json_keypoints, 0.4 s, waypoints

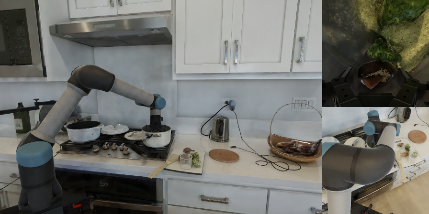R 642 140 100, -21 -30 -93, 81 -59 1, 69. Camera 52 -829 512, 54 82 -17, 84 -55 -1
{"arm": {"points": [668.0, 176.9, 211.5, 606.6, 166.7, 99.7, 678.2, 114.2, 100.5]}}

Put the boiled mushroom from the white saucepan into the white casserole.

{"arm": {"points": [668.4, 173.6, 208.0, 610.4, 160.9, 96.5, 674.0, 114.2, 96.7]}}
